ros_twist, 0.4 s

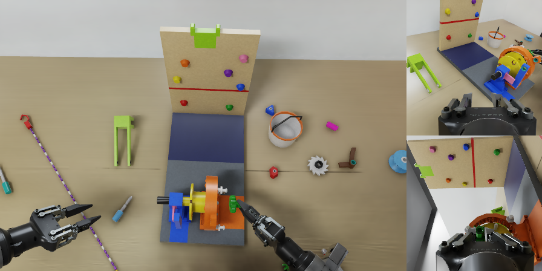R 362 -85 130, 71 70 4, 1 4 -100, 16. L 333 247 169, 48 -68 -56, -72 -67 20, 36. Camera 152 1 913, 45 0 -90, 0 -100 0

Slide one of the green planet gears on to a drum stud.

right_twist: {linear: {x: 0.005, y: 0.048, z: -0.005}, angular: {x: -0.13, y: 0.00, z: -0.04}}
right_gripper: {position: 0.000}
left_twist: {linear: {x: 0.000, y: 0.000, z: 0.000}, angular: {x: 0.00, y: 0.00, z: 0.00}}
left_gripper: {position: 0.036}
